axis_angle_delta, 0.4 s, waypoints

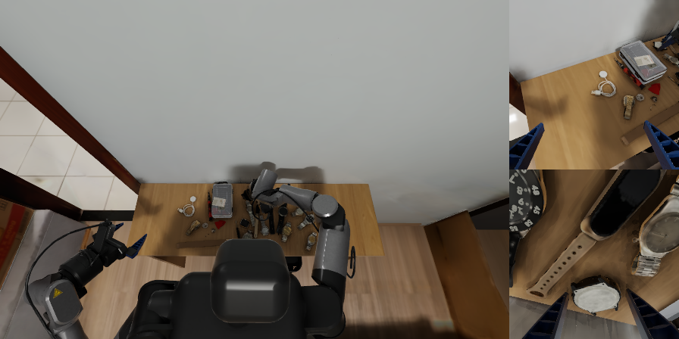R 488 -22 18, 29 18 -94, -53 85 0, 59. L 239 402 256, 74 -34 -58, -39 -92 4, 101. Camera 42 -38 1143, 45 0 -89, 0 -100 0

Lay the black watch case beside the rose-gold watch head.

right rotation: -0.14 -0.36 -0.92 0.9; gripper: 0.4
